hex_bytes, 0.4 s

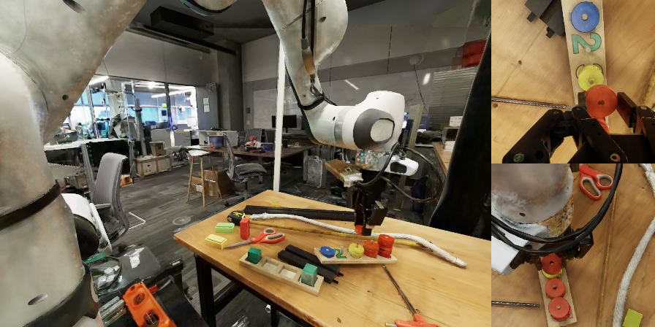R 307 298 528, -6 100 3, 4 -3 100, 35. Camera 398, -1 21 98, 100 3 0

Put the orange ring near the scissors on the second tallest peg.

7217EE8257E97F677DFFE
